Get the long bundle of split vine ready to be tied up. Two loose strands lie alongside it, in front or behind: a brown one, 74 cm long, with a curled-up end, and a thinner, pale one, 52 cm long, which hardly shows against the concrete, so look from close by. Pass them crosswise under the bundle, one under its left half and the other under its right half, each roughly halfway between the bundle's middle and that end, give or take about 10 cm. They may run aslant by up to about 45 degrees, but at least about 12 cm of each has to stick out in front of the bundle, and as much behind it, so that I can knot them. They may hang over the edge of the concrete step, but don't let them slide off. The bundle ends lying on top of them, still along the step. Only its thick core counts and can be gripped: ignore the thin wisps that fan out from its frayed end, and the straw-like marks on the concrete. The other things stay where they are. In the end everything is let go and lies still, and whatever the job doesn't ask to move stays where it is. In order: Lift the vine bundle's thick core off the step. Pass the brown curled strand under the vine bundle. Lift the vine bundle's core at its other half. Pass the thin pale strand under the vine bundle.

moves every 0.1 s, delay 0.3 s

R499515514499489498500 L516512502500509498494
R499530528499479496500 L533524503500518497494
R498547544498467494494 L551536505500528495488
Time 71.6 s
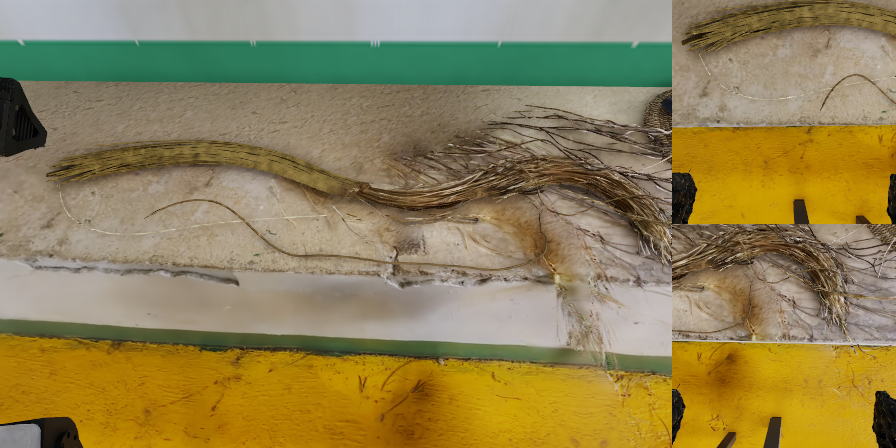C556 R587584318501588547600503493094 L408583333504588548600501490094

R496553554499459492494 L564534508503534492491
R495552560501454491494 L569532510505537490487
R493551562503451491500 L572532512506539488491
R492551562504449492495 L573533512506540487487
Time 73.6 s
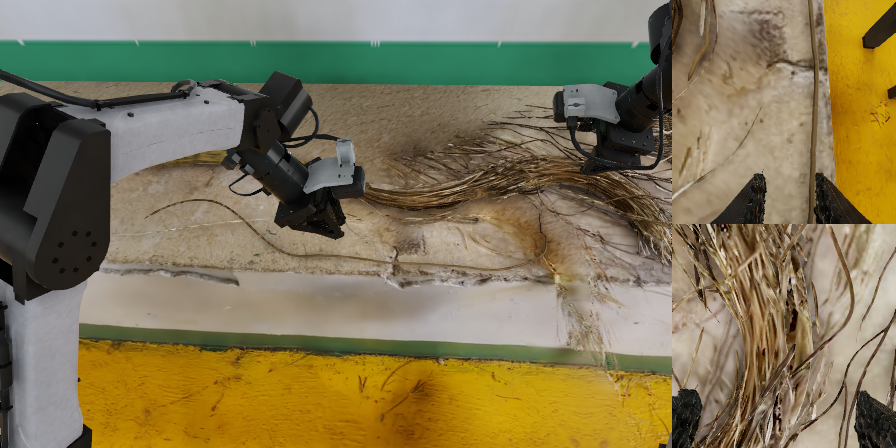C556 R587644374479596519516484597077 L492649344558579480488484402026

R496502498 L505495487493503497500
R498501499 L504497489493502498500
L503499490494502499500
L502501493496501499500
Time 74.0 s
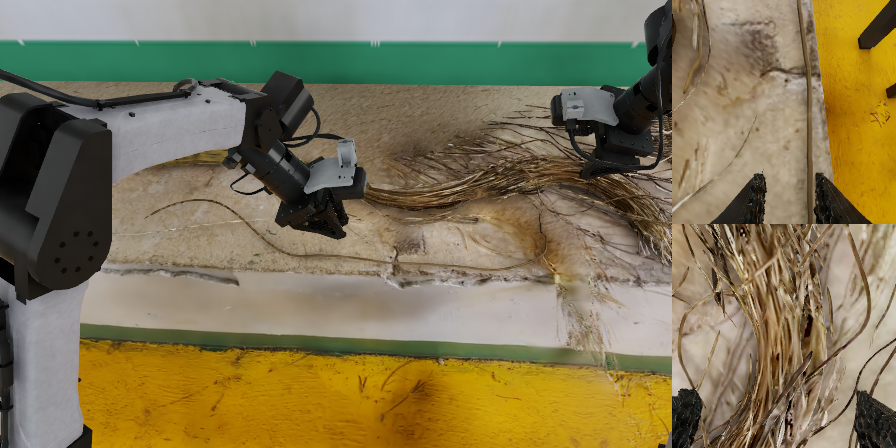C556 R585645373478596515514488598077 L492648343560577478484485402026

L501501496
hold
hold
hold
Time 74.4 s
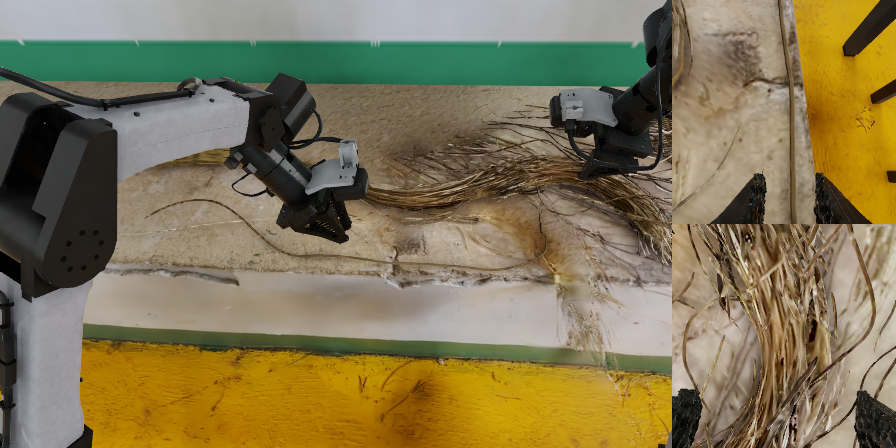C556 R585645372477596514514489598077 L493647341561575473482481404026

hold
R499510504
R498520507
R496529509 L503509497499499501500
R495535511 L507517495
R495534509 L511525493499498502500
R496532508 L514530494499496502500
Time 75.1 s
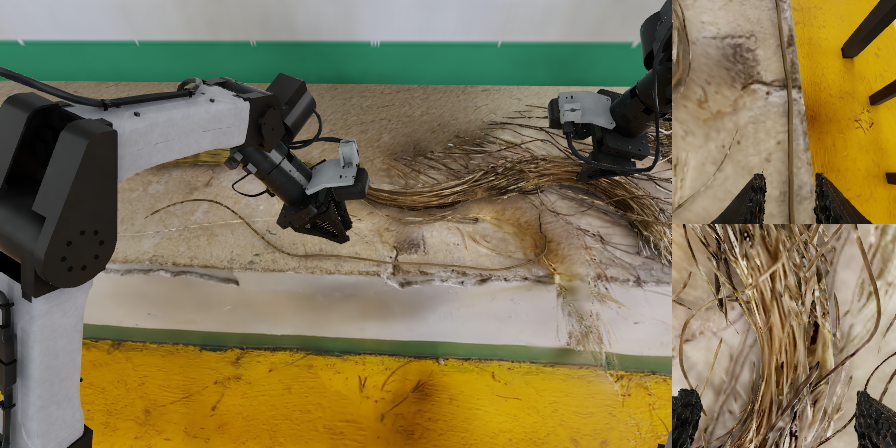C556 R585647373476596514514489598077 L494647341561574473481480404026

R498526507 L512529498500495501500
R499522506 L510526502501495501500
R499516505502502500487 L506520507502496500500
R499513503502502500487 L505516508503496500500
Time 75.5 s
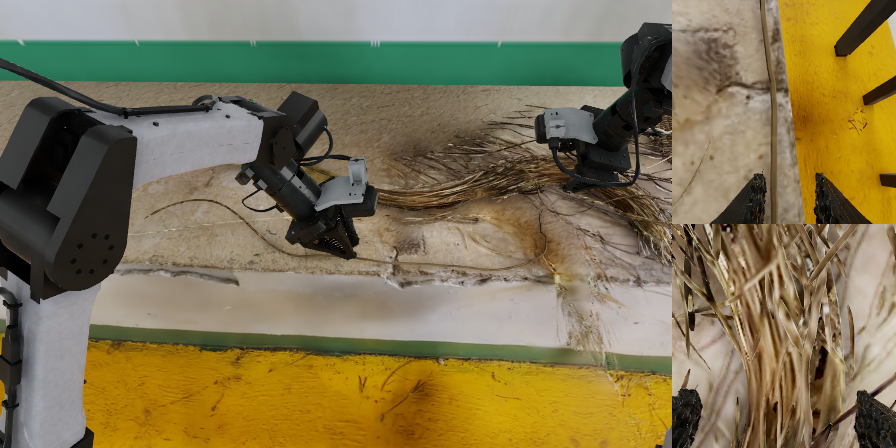C556 R583656375476596513513490599077 L496653336560574470481477405026

R498510502501502500476 L503513507503497501494
R498509501501502500482 L502511506502497501494
R498507500500502500474 L502511506502498501491
R498508499499502500478 L500511505502498501493
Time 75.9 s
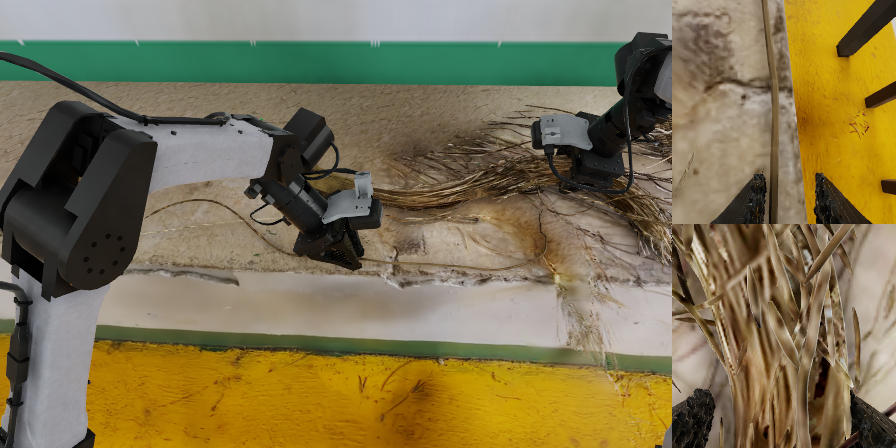C556 R584660376477596515513488599060 L498658335560574470483476405025

R498507499499502500464 L500510505502498501491
R498508499499502500464 L500509505502498501494
R498508499499502500464 L500509504502498501495
R498508499 L499508504501498502500
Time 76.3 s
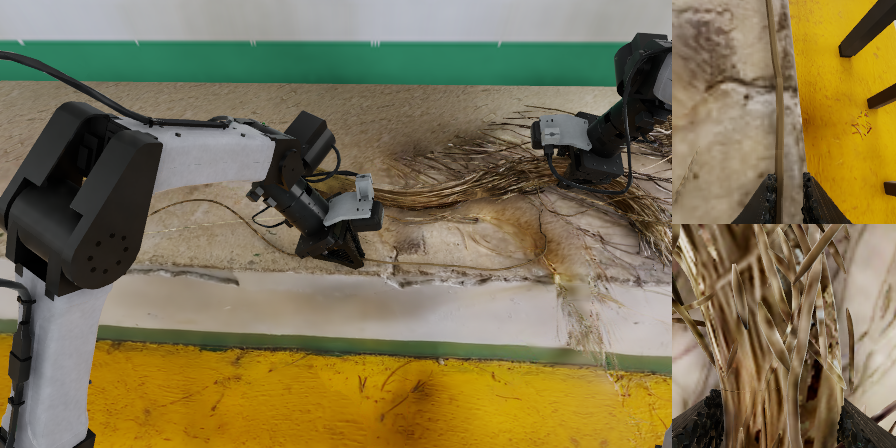C556 R584660376477596515513487598051 L498659336560574471483476404013

R496495497499502501490 L499508504501498502494
R494483494 L499508504501498502500
R492468492500501502490 L499508504501498502500
R490453490500500503490 L499508503501498502500
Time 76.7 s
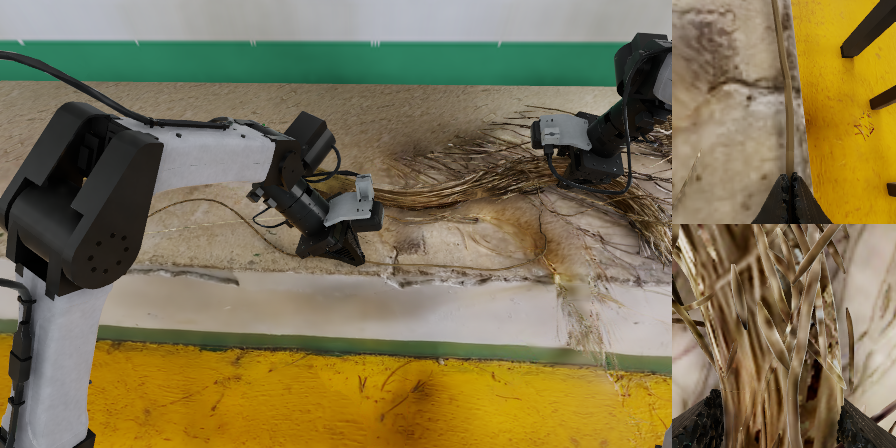C556 R584660376477596515513487598051 L499660336561574471483477404003

R488438487500500504490 L501503503501496500500
R486423486501500505490 L503498503502494497499
R486411491504499505490 L503494503502493496499
R485404493507499505490 L503490503502493496499
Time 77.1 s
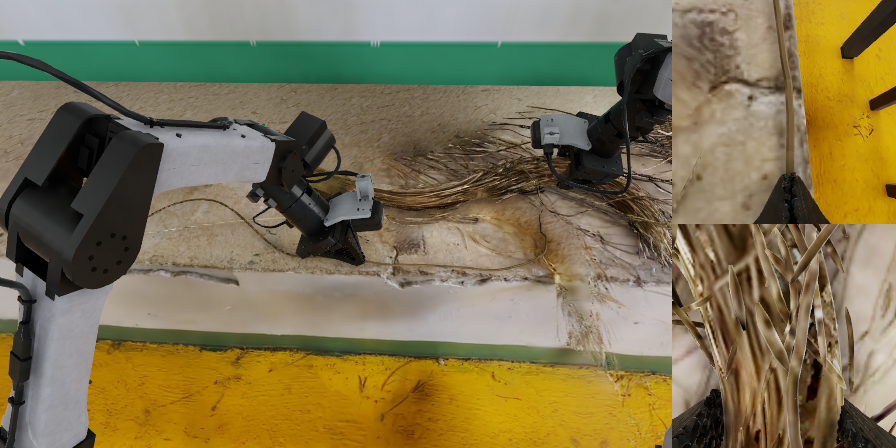C556 R583660375476596514514490598051 L499660336561574471484477404002

R486409492507499505490 L502490503502495498499
R488418489506499505490 L501491503502496499499
R492434489505500504490 L501491503503498500499
R496447490505500503490 L500491502503499500499
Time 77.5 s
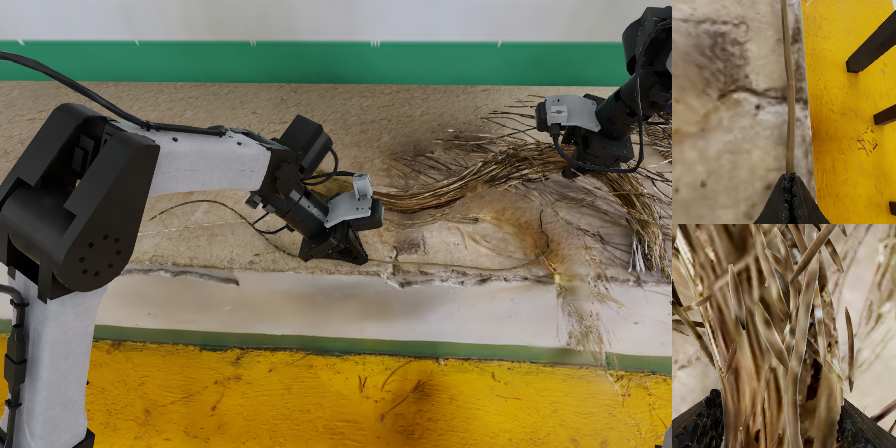C556 R581647374474596511514493599051 L500660336566571475488477403002

R497456491505500502490 L500491502503499500499
R498457493506500501490 L500491502504499500499
R498457495507500501490 L500491502503500500499
R498457495507500501490 L500491502
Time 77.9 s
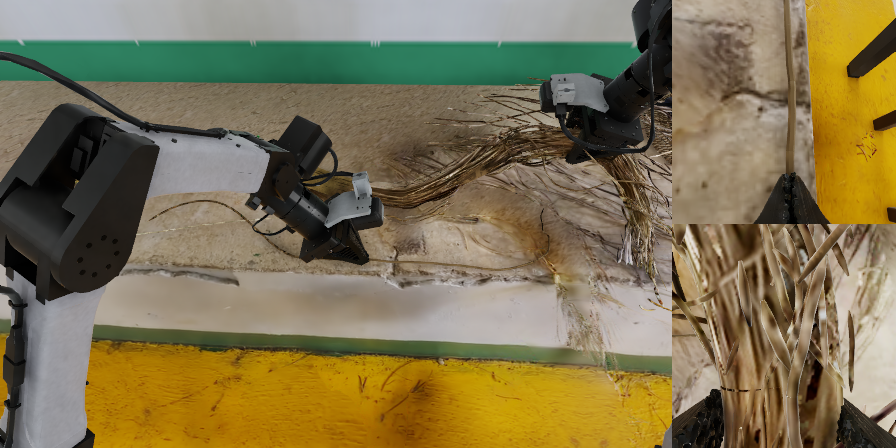C556 R579640373471595510514493599051 L500659336567570476490476403002

R499459497507500501490 L500491502
R500465499507500501490 L500491502
R501476501506500500490 L501491502
R501489501503500500490 L501492501
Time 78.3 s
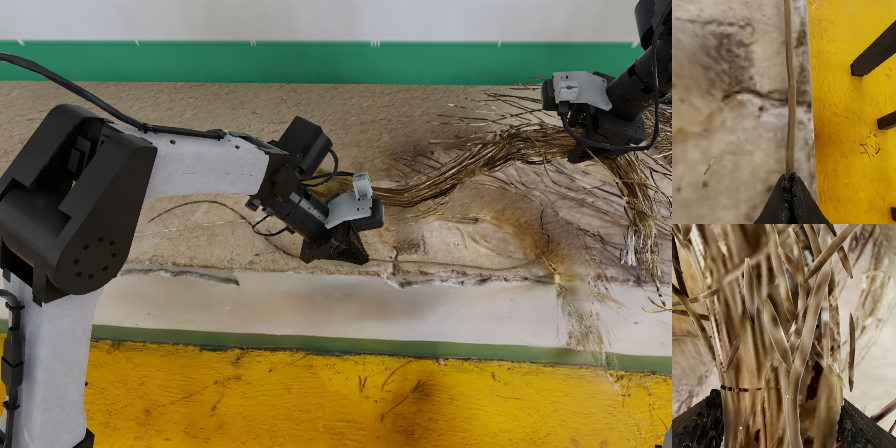C556 R578636371470595510514494599051 L500660337566571477491478403002

L501494500
R502505502 L501496500
R502506502 L501497500
R502505502 L501496501
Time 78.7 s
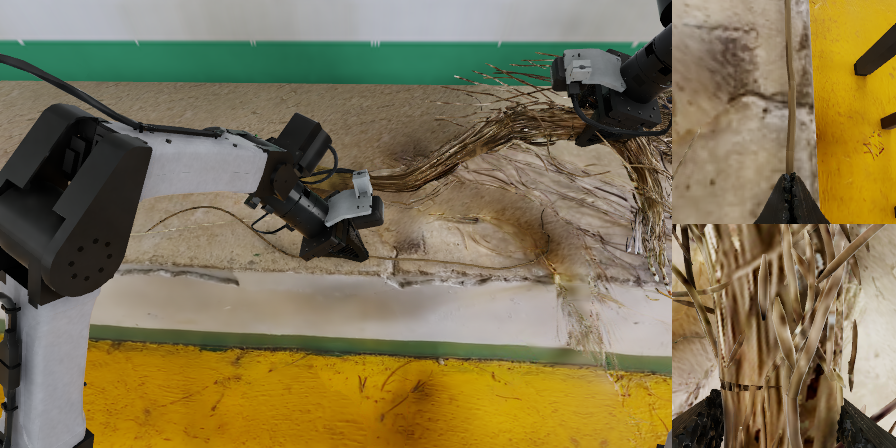C556 R577627371470594516514488598051 L500658337566572479491479403002

R502505502 L502496501
R502505502 L502497501
R502505502 L502497501
R502505502 L501498501
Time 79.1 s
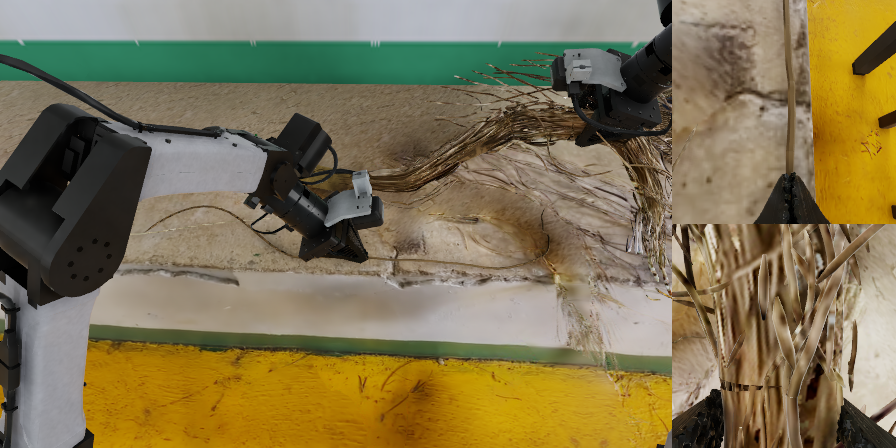C556 R577627371470594516514488598051 L500658337566572478491479403002

R502505502 L501498500
R501505502
R501505502
R501505502
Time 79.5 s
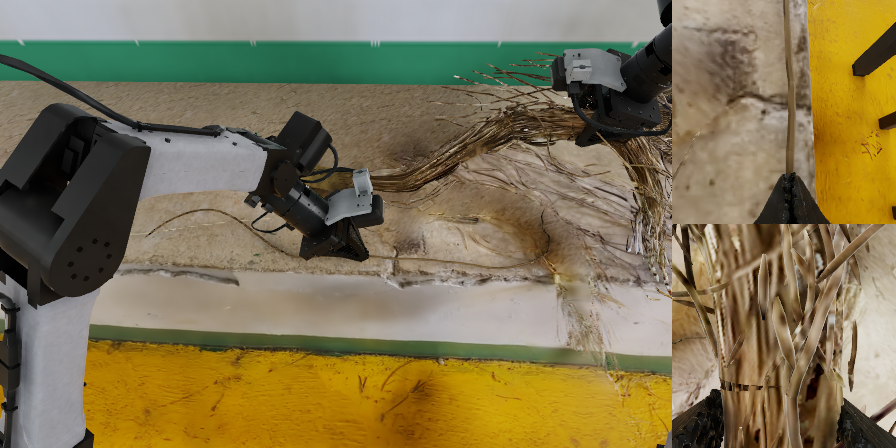C556 R577627371470594516514488598051 L500658337566572478491479403002

R501505502
R501505502
R501504502 L509498500501493497499
R501504502 L519495500500486494499
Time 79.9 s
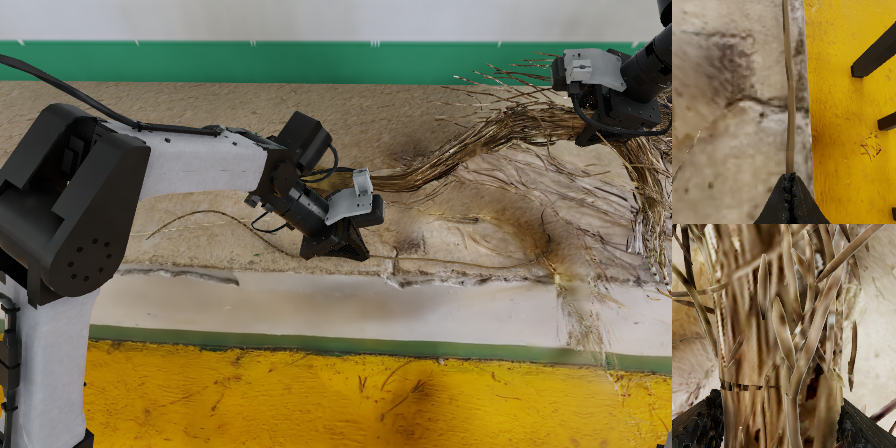C556 R577627371470594516514488598051 L500657337567571478490479403002

R501502501 L527495501500477492499
L536495503501472490499
L539496509502468491499
L540494516503464491499
L539492522505461491499
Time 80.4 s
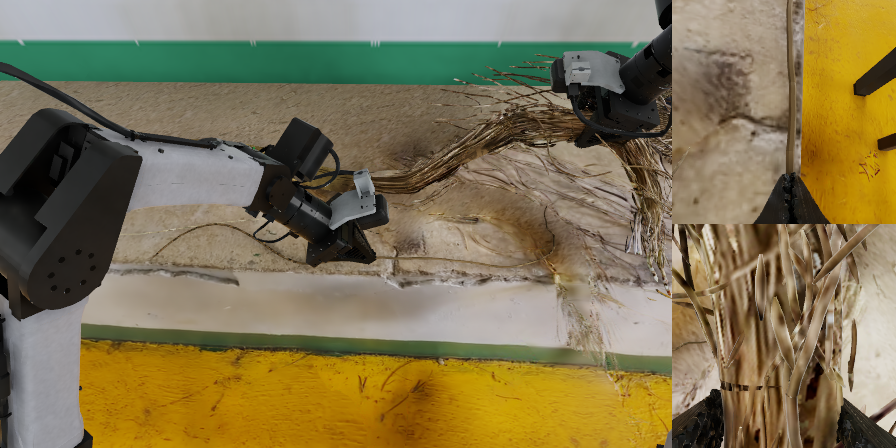C556 R578629371470594516514488598051 L504656334572568484499477403002

L538490524505459490499
L536488525506457490499
L534488526506456489499
L530491525505455490499
